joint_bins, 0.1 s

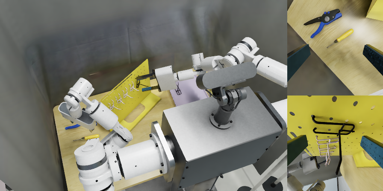R joints -12 108 70 36 -62 -64 135, 545 69 187, 27 92 -27, -6 -26 -96, 94. L joints 40 108 59 103 -143 122 83, 401 423 169, 26 0 -96, -65 -74 -18, 94. Camera -319 348 1262, 58 -19 -79, -32 -95 0

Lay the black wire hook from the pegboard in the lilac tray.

128 128 128 128 128 128 128 255 128 128 128 128 128 128 128 255
